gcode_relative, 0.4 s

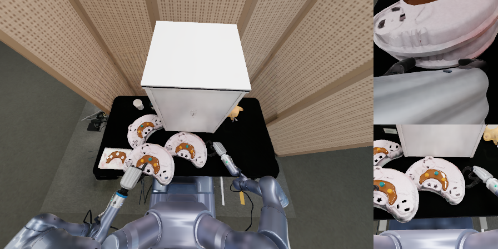R 367 -199 23, -8 76 -64, 100 9 -1, 74, tips 3 89 127, -6 150 141, -14 88 86, -30 82 72, -47 87 66. L 216 224 153, 25 -33 -91, 91 -24 34, 67, tips -14 97 127, -8 150 141, 8 84 88, 24 83 75, 41 91 65. Camera 222 -24 901, 37 -1 -93, 0 -100 2

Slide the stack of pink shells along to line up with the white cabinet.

T1 G91 G1 X3.9 Y4.8 Z-1.9 A-0.2 B0.0 C2.7 S77.7
T2 G91 G1 X0.0 Y0.0 Z0.0 A0.0 B0.0 C0.0 S22.9
